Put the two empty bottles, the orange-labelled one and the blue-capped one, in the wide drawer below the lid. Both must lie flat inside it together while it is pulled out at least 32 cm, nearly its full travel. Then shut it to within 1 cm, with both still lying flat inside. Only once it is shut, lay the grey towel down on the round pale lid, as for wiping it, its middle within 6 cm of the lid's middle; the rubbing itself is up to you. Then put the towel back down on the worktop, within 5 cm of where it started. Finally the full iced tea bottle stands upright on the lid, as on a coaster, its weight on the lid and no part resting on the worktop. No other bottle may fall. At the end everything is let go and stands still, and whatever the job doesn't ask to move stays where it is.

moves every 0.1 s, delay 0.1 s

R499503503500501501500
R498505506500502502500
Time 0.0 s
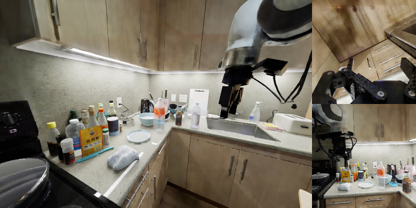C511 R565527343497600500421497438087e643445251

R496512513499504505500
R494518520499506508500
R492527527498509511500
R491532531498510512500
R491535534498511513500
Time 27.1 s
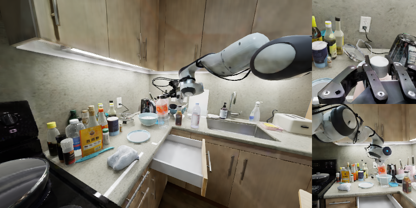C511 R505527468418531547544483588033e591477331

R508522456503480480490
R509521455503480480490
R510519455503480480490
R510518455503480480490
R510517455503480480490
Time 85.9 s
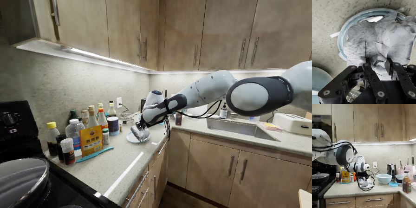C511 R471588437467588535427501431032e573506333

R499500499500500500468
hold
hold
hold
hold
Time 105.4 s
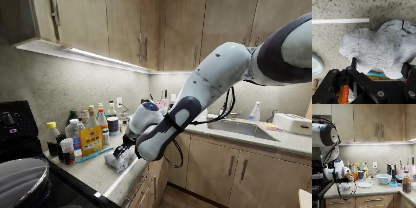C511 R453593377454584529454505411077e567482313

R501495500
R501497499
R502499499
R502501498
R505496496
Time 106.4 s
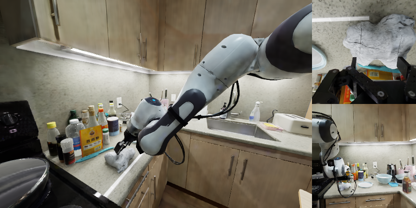C511 R456584378453583530452504412077e572476312

R551449527504507502500
R554451536505508503500
R554454541505509504500
R553457543505510505500
R551457544505510505500
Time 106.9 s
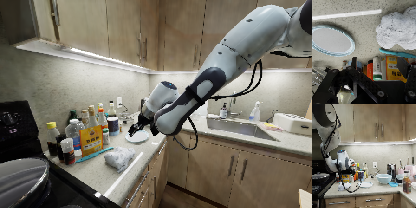C511 R474565393453579539444508418077e583464310

R549457544505510505500
R547456544504510505500
R546455544504510506500
R541462539504509505500
R536469534504507505500
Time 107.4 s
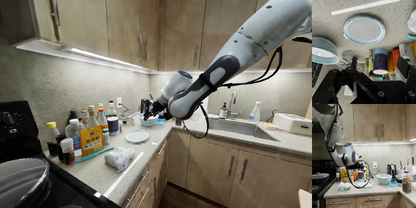C511 R492549412454573551433509427077e592457309

R529477527503506504500
R527484528503505504500
R528488530504505503500
R522492524503504503500
R523496526504504503500
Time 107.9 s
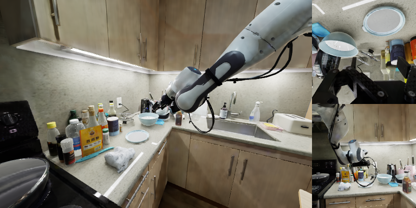C511 R504542424456569557426508433077e597455310

R524499529504505503500
R528501534504506503500
R530502538505506503500
R529504540505506504500
R528505541505506504500
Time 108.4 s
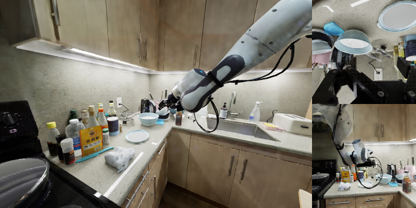C511 R515541433458565563421508439077e599456312

R527505542505506504500
R527504544505506504500
R526503546506506504500
R525502547506507504500
R525503547506507504500
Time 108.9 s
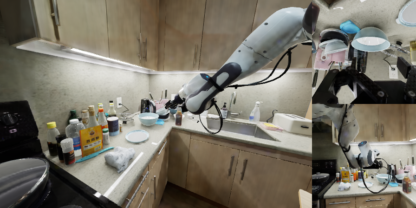C511 R528542445461561569416506447077e601459317

R524503547506507504500
R524503547506506504500
R525503548506506504500
R526503549506507504500
R525503548506507504500
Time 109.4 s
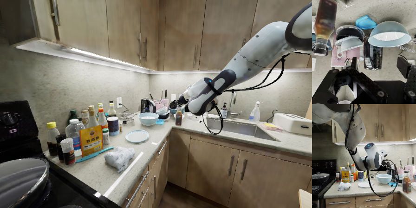C511 R541543460465555576411505456077e602464324

R524503548506507504500
R524503548506507504500
R525503548506507505500
R526503548506507505500
R524504546506507505500
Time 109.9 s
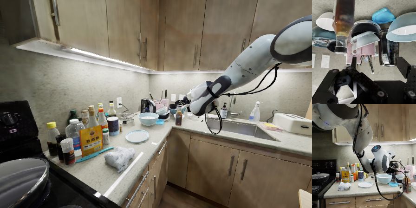C511 R552543472470551581407504463077e604469330

R520504542506506504500
R515503537505505504500
R507503528504504503500
R505502525504503503500
R504502522504503503500
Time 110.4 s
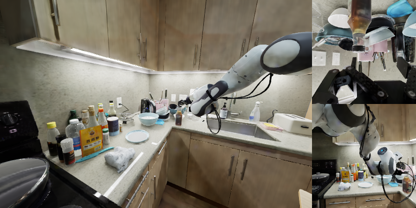C511 R560544482473547584405502468077e606474336

R505502521504503503500
R505502520503503502500
R504503519503503502500
R502502516503502502500
R502503515503502502500
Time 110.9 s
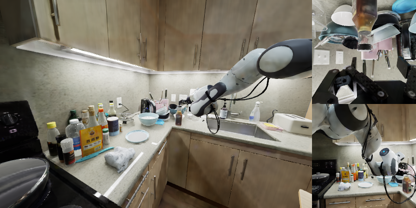C511 R562543486474545586404501471077e606477338

R503503515503502501500
R503503515503502501500
R501503514502502501500
R499503512
R498503510
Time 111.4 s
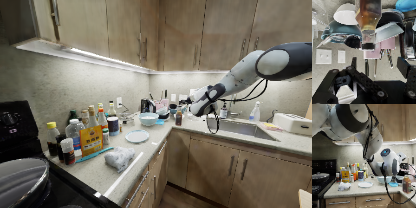C511 R564543487475544586404501472077e606479339

R498503509
R498503509
R498503507
R497503505
R497501503
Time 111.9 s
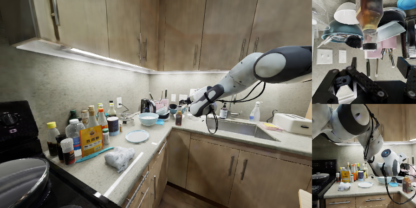C511 R564544490476543587404500473077e605480340

R497499501
R498498499
R500498499
R501499498
R502500498
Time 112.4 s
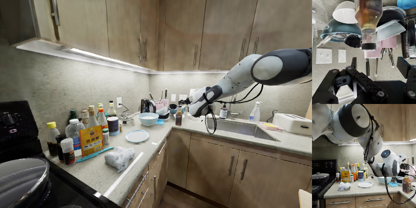C511 R563544491476542587404500473077e604484342

R502500498
R501500498
R501500498
R501500498
R501500498
R500502501
R499504504
R498508513
R496512522
R494517533
R493521542
R492521545
R493519544
R495515540
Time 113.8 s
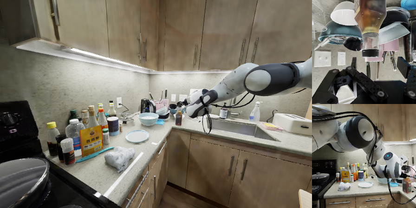C511 R561550500476544587404500473077e604493346

R497510531
R499507527
R499506524
R500506522
R500506520
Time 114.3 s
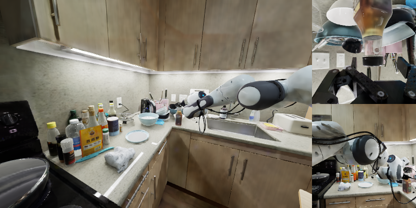C511 R559554508476543587404500473077e604507350

R502506518
R503505515
R504505514
R504505514
R504505513
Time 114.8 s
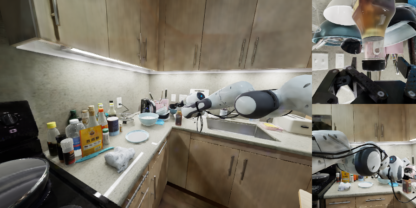C511 R558555511475543587404500473077e604515351

R505504511
R506503508
R507502506
R507502505
R507502505
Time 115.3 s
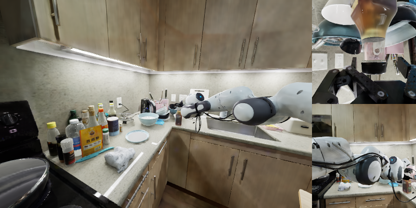C511 R557556513475543587404500473077e605522351

R506500504
R504499503
R502499501
hold
hold
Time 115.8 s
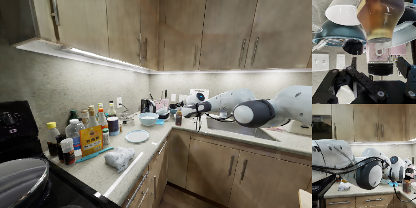C511 R559556514476543587404501473077e605524352

hold
hold
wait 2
R499500499500500500460
R499500499500500500460
R499500499500500500460
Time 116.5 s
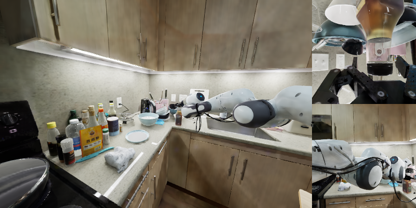C511 R559556514476543587404501473059e605524352

R499500499500500501460
R499500499500500501460
R499500499500500501460
R500500500500500500460
R500500500500500500460
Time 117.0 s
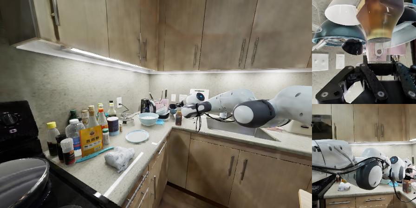C511 R559556514476543587404501473040e605524352

R500500500500500500460
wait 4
R499496499
R498492499
R493482495
R488472492
R479463485501499500490
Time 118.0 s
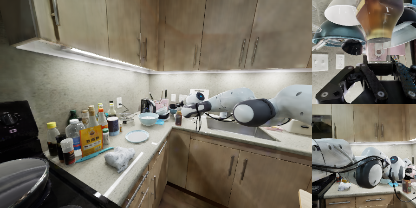C511 R558556513476544587404500473040e604520351

R473454481501498501490
R468456477502497501490
R467461474502496500490
R467470472502495500490
R467478471502494500490
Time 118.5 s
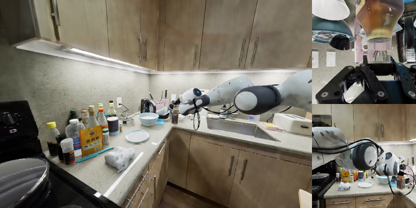C511 R544548505471544585405500468040e600508349

R468481471502494500490
R467481471502494500490
R465479471502494500490
R464477471503494501490
R463476472503494501490
